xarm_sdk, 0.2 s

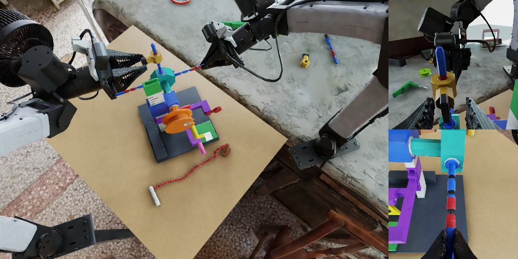R 293 -129 166, -2 87 -50, 100 4 2, 7. L 282 34 257, 3 -100 0, -100 -3 -8, 29. Camera -83 15 709, 36 -10 -93, -32 -95 -2
right.set_servo_cartesian([293.3, -129.0, 165.5, 177.6, -60.0, 94.2])
right.set_gripper_position(67)
left.set_servo_cartesian([282.4, 33.9, 257.4, -87.0, -85.4, 178.8])
left.set_gripper_position(262)

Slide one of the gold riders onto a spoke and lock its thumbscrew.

right.set_gripper_position(41)
left.set_servo_cartesian([295.9, 62.8, 249.5, -130.9, -88.8, 226.6])
left.set_gripper_position(264)
